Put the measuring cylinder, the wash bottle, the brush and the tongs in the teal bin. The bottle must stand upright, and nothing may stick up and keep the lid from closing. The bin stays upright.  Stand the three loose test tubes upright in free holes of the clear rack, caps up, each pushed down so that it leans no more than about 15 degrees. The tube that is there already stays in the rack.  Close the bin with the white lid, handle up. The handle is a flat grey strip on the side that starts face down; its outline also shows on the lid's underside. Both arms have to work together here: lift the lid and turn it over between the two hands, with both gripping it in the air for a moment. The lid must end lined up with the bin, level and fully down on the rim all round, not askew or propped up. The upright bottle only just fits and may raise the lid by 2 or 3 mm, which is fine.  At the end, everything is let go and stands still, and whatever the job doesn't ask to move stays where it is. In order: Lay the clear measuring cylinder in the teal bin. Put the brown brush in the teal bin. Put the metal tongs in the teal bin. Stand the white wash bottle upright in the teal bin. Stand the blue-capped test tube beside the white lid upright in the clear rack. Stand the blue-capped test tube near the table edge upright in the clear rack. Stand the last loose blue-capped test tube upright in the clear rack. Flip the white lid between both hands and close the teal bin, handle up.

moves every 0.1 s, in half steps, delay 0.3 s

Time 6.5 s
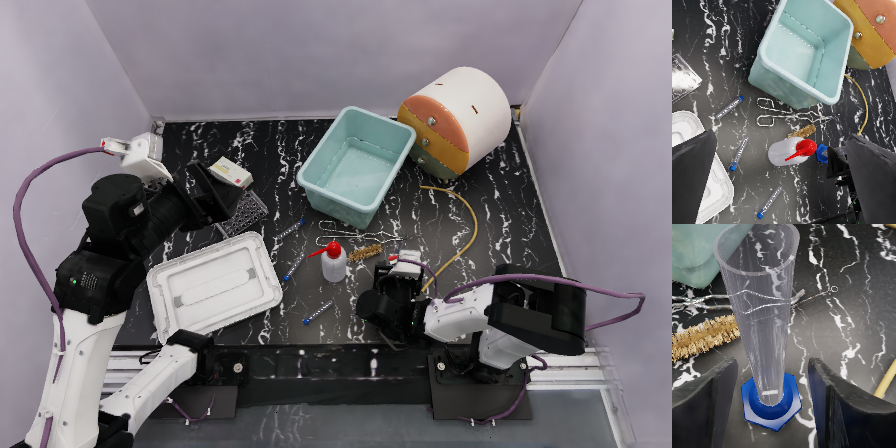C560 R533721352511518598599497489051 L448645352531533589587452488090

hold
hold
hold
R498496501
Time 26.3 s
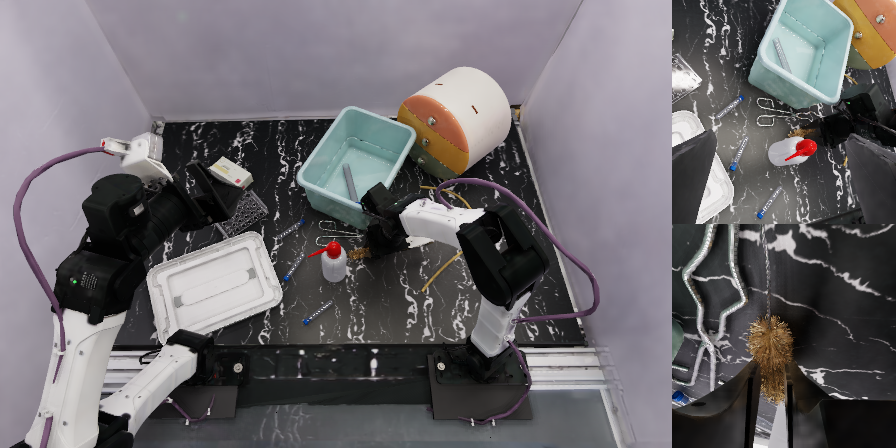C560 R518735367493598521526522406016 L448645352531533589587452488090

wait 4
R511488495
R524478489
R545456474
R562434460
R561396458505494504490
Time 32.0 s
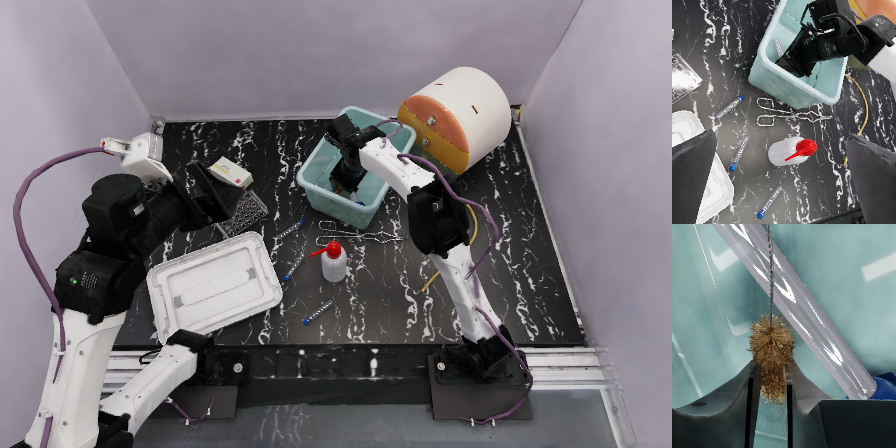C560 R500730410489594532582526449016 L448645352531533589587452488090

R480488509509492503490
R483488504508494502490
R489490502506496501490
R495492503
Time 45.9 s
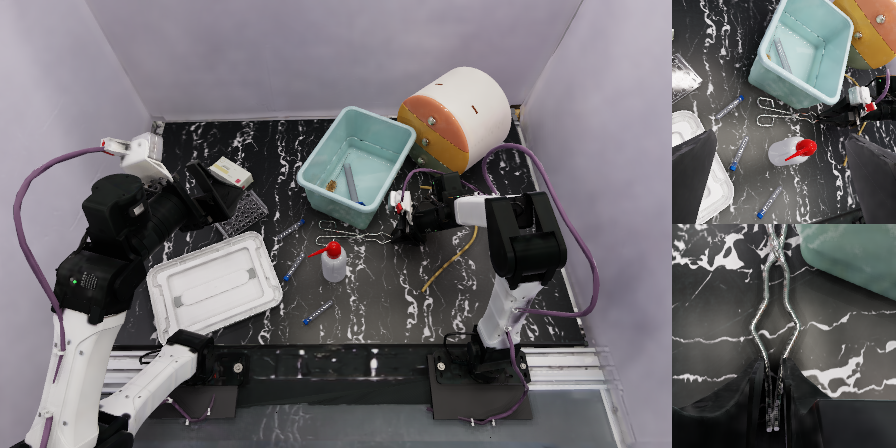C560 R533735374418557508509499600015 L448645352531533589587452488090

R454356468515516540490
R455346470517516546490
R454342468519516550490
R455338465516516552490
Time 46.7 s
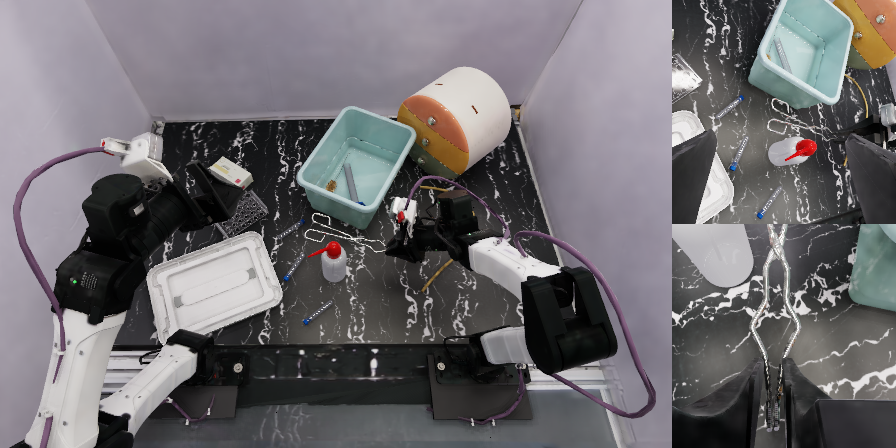C560 R527715357415546524528500596015 L448645352531533589587452488090

R469354497505530540490
R468346514503538537490
R470370542496542527490
R473386564490546521490
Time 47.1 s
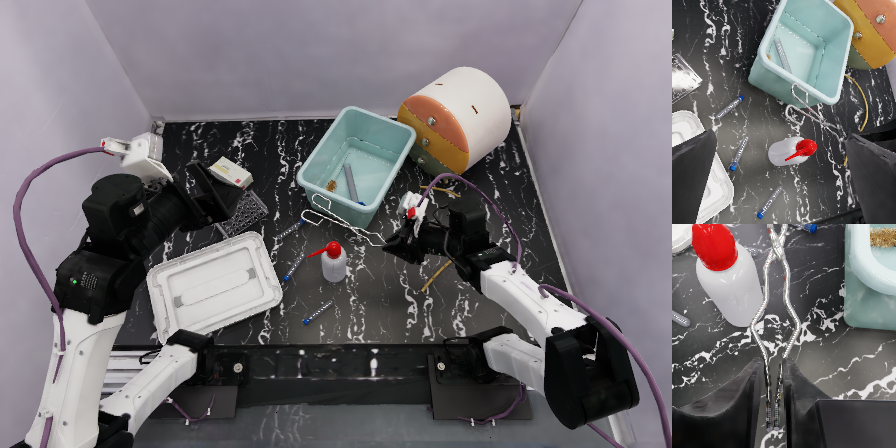C560 R525702354413534536539503592015 L448645352531533589587452488090

R478400571487548516490
R478416568485550513490
R477426562486550512490
R476428560486550512490
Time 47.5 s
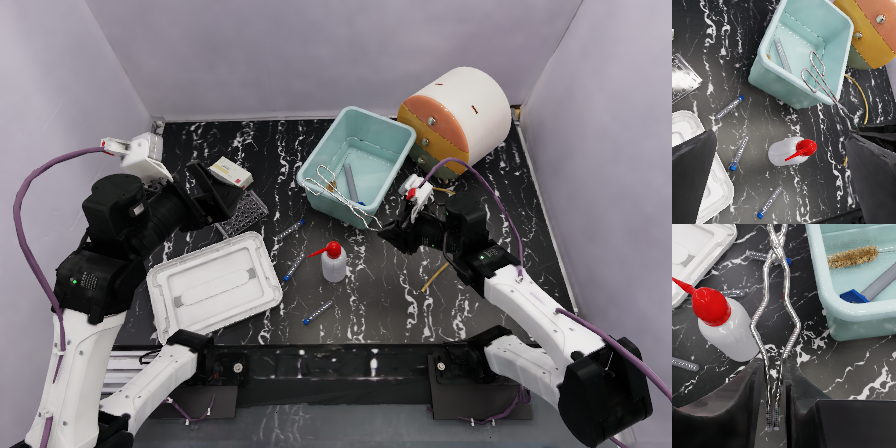C560 R522692359421533552558511581015 L448645352531533589587452488090

R476432560487550513490
R475432563487550513490
R472434562487550513490
R471438561486548512490
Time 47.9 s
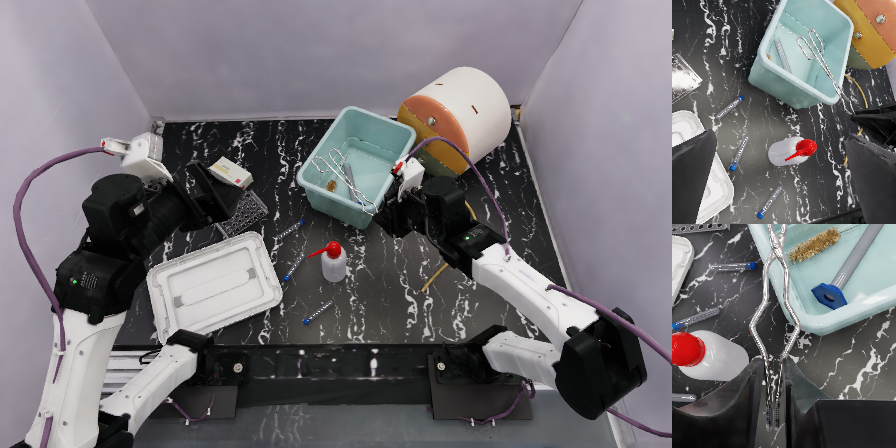C560 R520691367438545564576517562015 L448645352531533589587452488090

R471438556486548512490
R471442553486548512490
R473438542487550513490
R476434536489552512490
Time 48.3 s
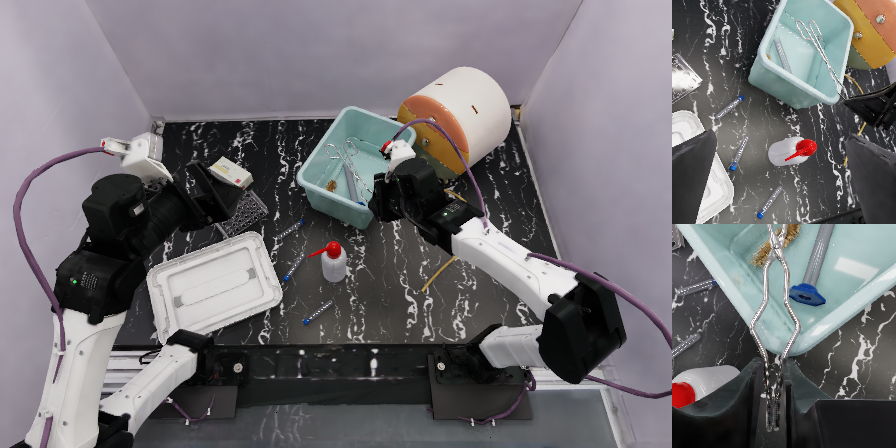C560 R518692376457557570590519540015 L448645352531533589587452488090

R479434526489554512490
R480436523491556511490
R474464532490554510490
R466492542488554508490
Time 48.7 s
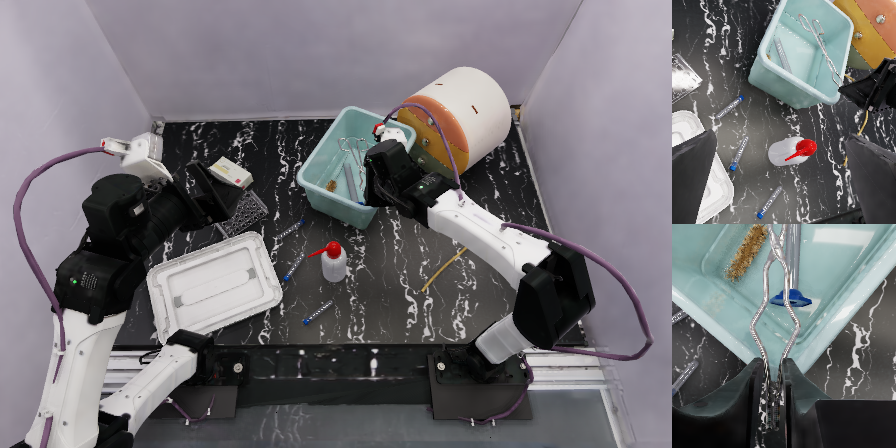C560 R516691382477567570597517515015 L448645352531533589587452488090

R470494535492540510490
R467504537496532512490
R464502539500524514490
R458490548507520517490
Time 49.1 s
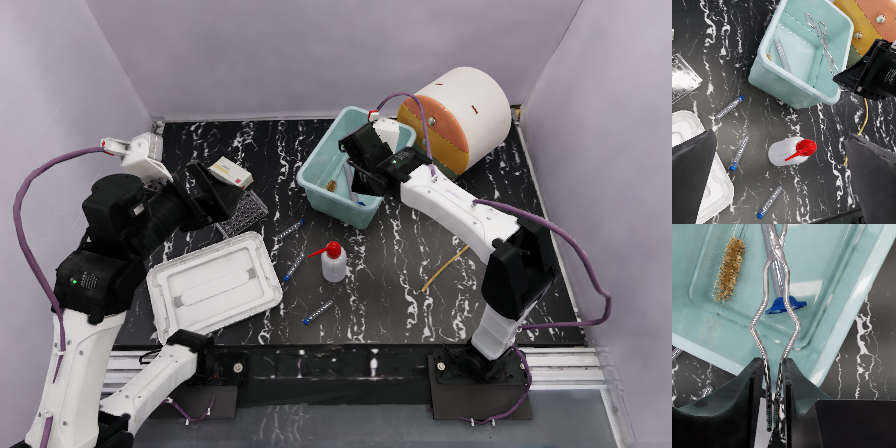C560 R513693388497575566599513490015 L448645352531533589587452488090

R452500557507516517490
R454510558506516515490
R457512561507514517490
R458508560510512518490
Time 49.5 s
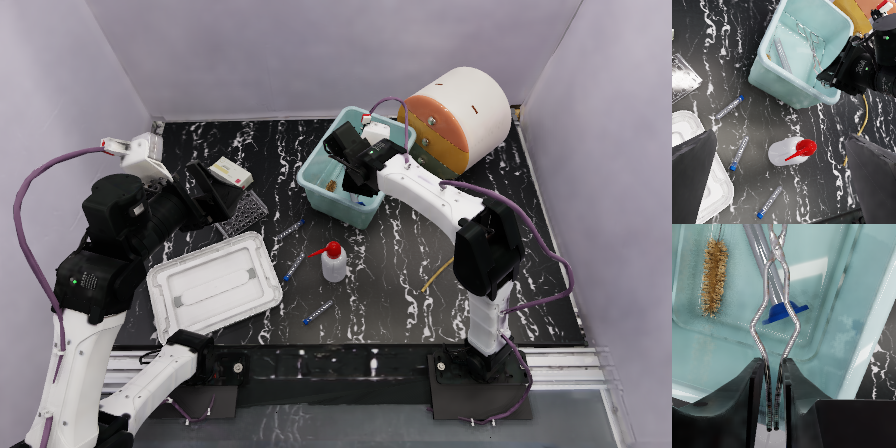C560 R511702392506580560597509479015 L448645352531533589587452488090

R466496550511510519490
R468484549515508522490
R469476547517508522490
R465472545520506523490
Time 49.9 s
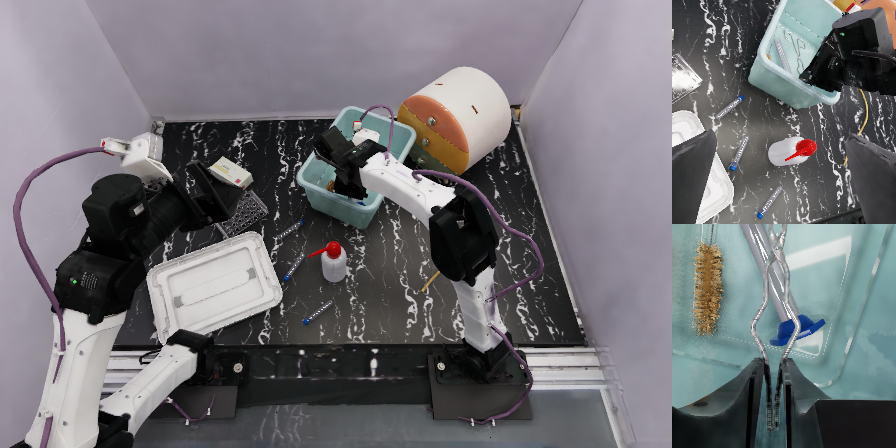C560 R507713397510583555597505475015 L448645352531533589587452488090

R466476542517504522490
R468478539516504520490
R471482536515504519490
R475484534514504517490
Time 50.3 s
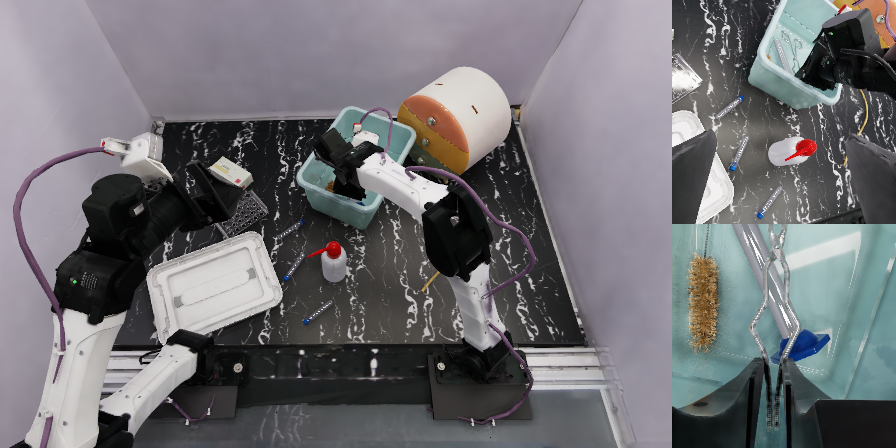C560 R507717399510583555596506473015 L448645352531533589587452488090

R475486531512504518490
R479488529511504517490
R479484526511504517490
R480480523511504517490
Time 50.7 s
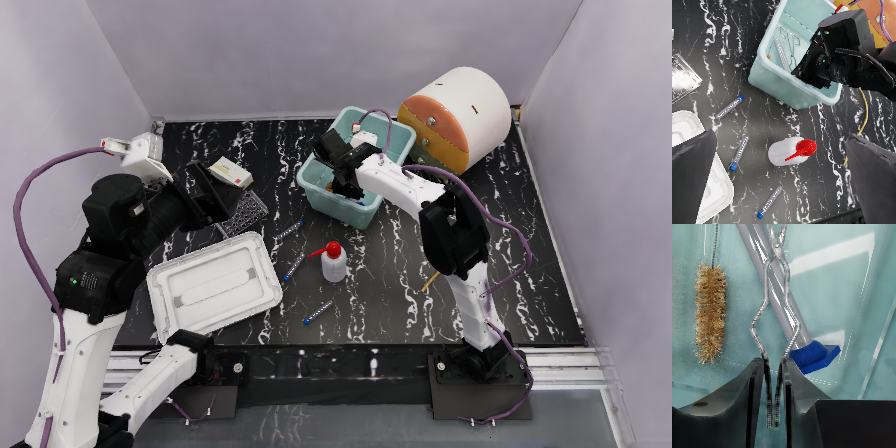C560 R506719401509582556596508473015 L448645352531533589587452488090

R479476522511504517490
R479474522511504517490
R480474521510504515490
R479472522511504517490
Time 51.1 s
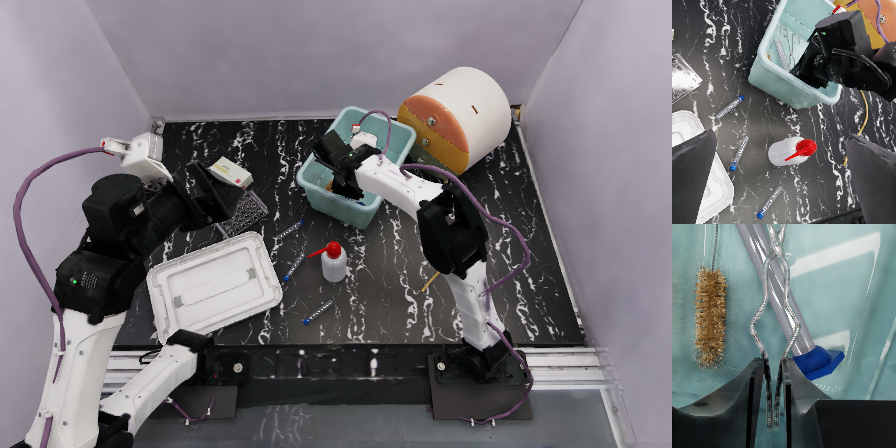C560 R506720402509582556596508473015 L448645352531533589587452488090

R480474521510502515490
R482474520509502513490
R487478516507500510490
R492480510506500505490
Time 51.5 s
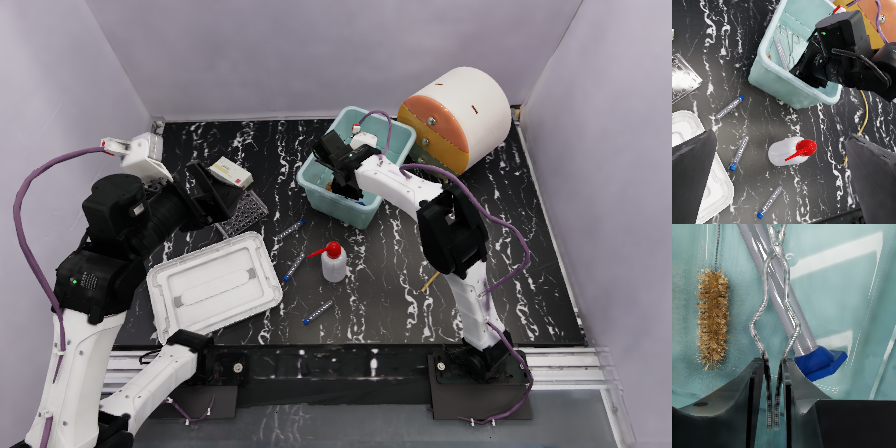C560 R505720403508582557595510472015 L448645352531533589587452488090

R494480509505500504490
R496482505
R498482504
R498484504
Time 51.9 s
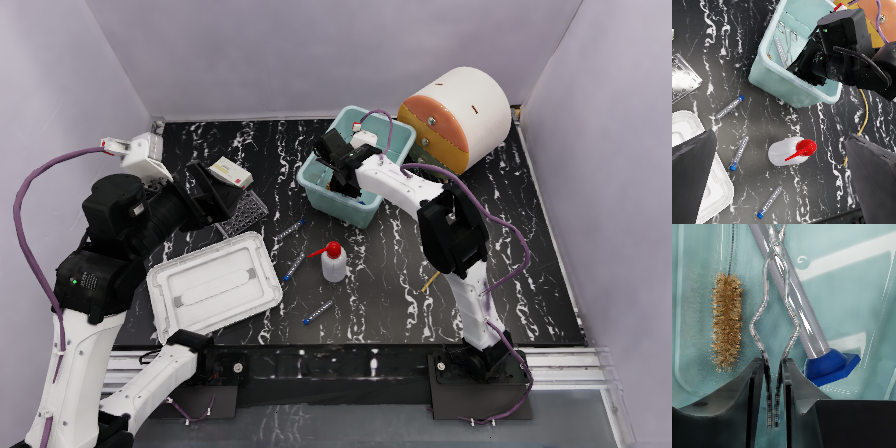C560 R504719404506581558595514471015 L448645352531533589587452488090

R499486503
R500488500
R502492499
R503494498
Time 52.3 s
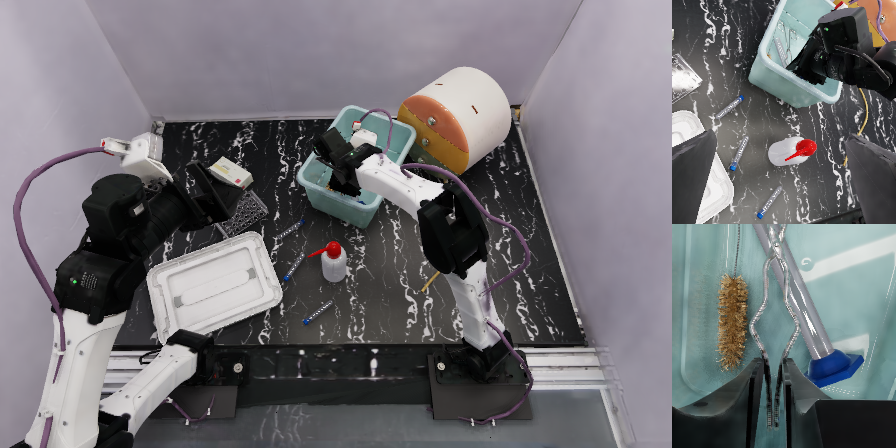C560 R503718405505580559595515471015 L448645352531533589587452488090

R503494498
R503494498
R503496498
R503496498
R503496498
R503496498
R502496499
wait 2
R503502498
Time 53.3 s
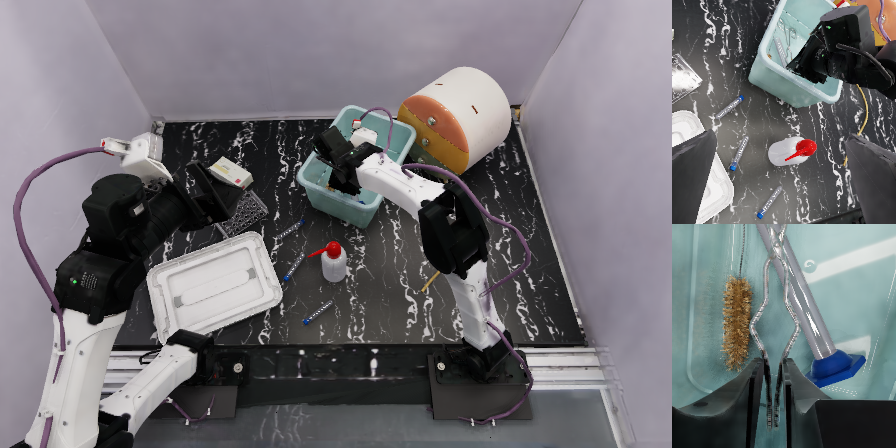C560 R503717405504580560594516471015 L448645352531533589587452488090

R503502498
R502504499499500498514 L514516500502508503464
R502502499499500498513 L527532501506516508464
R501504497499500498512 L544556501511526512474
R501504497 L557566502514532517500
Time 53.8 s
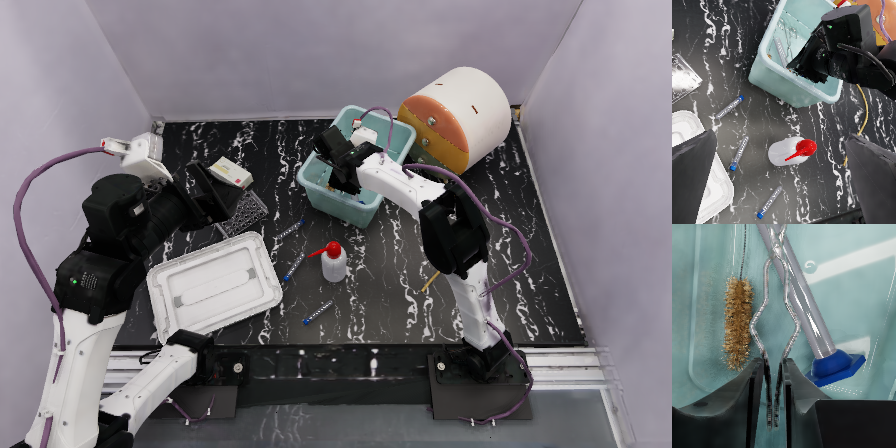C560 R503717405504580560594516471015 L448645352531533589587452488085

R499504496 L549548505517528515500
R499490491 L551540507522530514500
R499478488 L553538510525530515500
R498474487 L549536508523528513500
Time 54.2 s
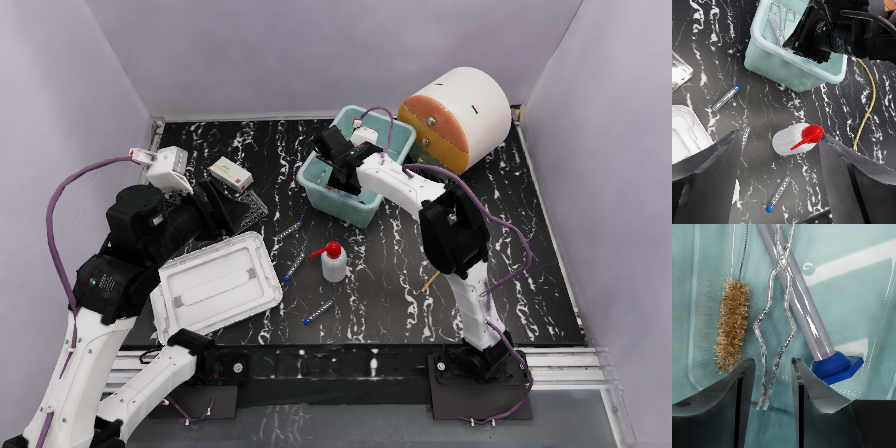C560 R503717405505579561594516471027 L454655351539535585587457478054

R500454483 L555542506522532514500
R501440477 L555540506523534513500
R503446476 L551538504522530511500
R511440466497498499500 L556540501521534513500
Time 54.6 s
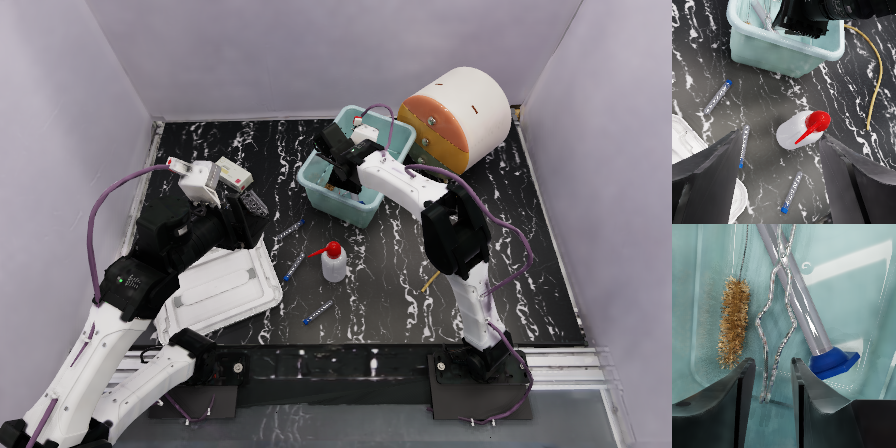C560 R504714405505579560594516471027 L461664351548534581586465463054

R520440458497496495500 L559540501522536511500
R523448453494494495500 L556538503522534511500
R532448447496492493500 L557546502520534511500
R539452444496490493500 L558542500520534511500
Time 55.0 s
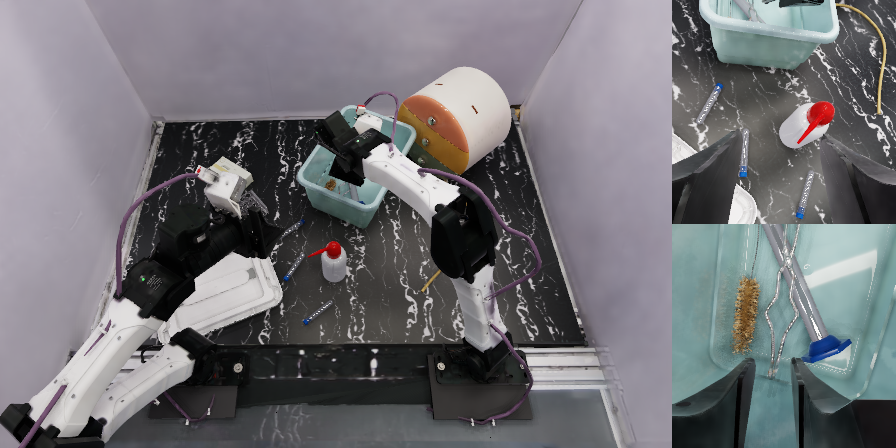C560 R505703403504578562594517471027 L468672351556533576582474450054

R546456440496488491500 L559542498520536511500
R538482450492490488500 L545526499517528508500
R543496449489490488500 L545524499519528506500
R549508447488488486500 L545526499519528506500
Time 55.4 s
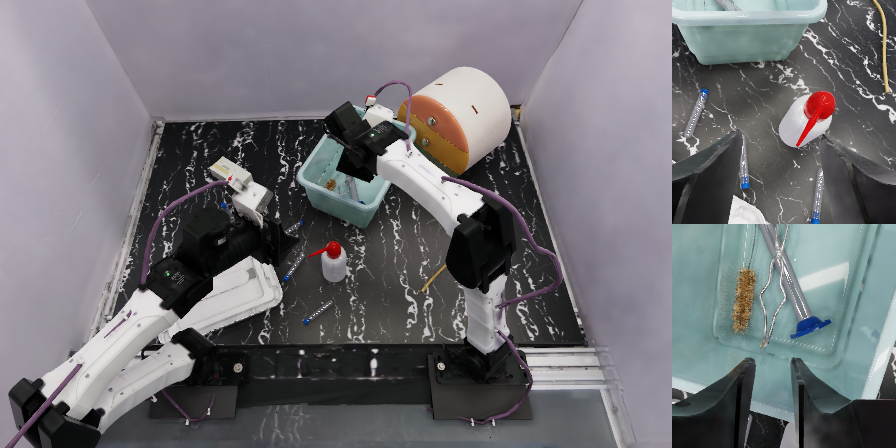C560 R509691397503577564594519473027 L475682352564535568576482438054

R561510437487488485500 L553540496518532509500
R549506447489488488500 L543536495514528507500
R548498450492488491500 L543534495514528507500
R550504449492486491500 L545528496516528506500
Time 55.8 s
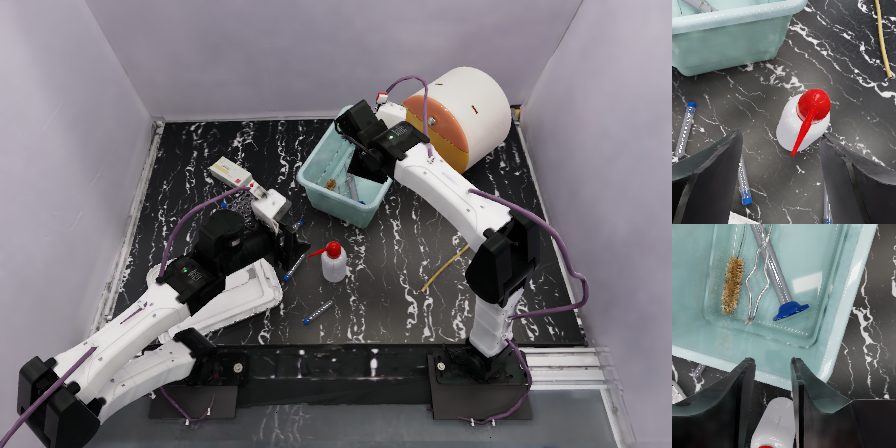C560 R516684390503577564596516477027 L481687352570535562569489428054

R559514438488486489500 L552536494517532508500
R547516449488486489500 L543534492514528507500
R546510447489486491500 L528518491511520502500
R546514447489484491500 L517498493511514498500
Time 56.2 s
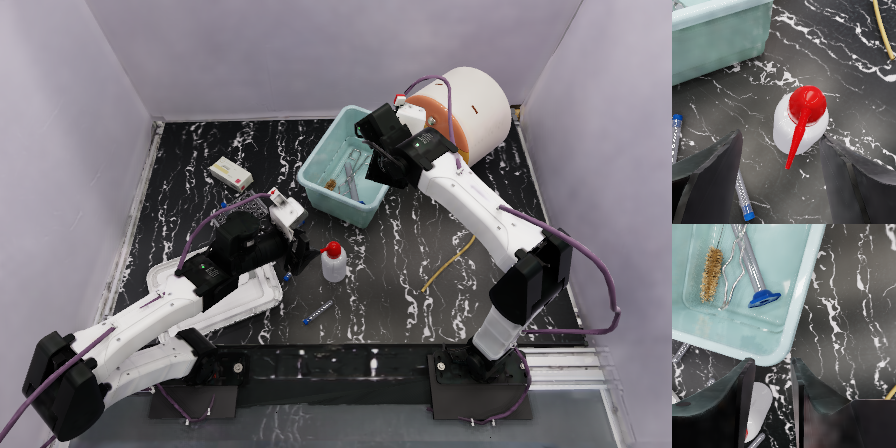C560 R525678383503575566597514479027 L487694353575536556561496421054

R557520437486484490500 L512492492509510496500
R545520448486486490500 L509496492506508498500
R543516449487484492500 L508500490503508498500
R542518448486484490500 L508502490503508498500
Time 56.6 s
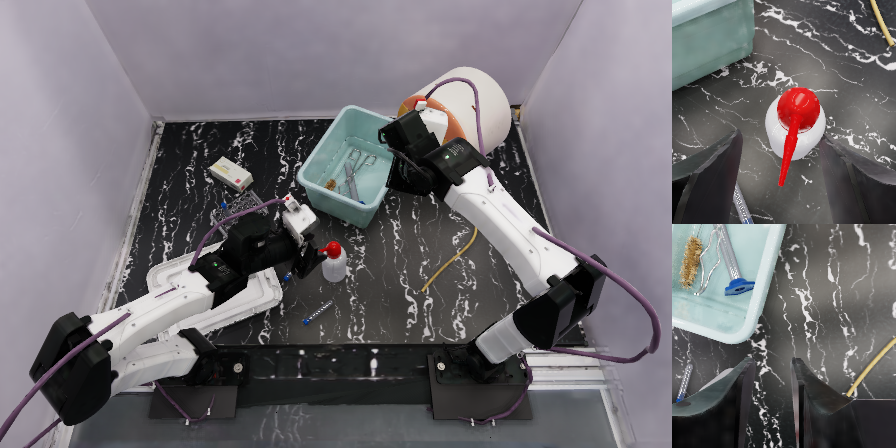C560 R534674375503574567598512482027 L490698353577537551555500417054

R553522440483482490500 L506502491502506499500
R543522449484486491500 L503500493
R543518449484484491500 L502496496
R540520449484482491500
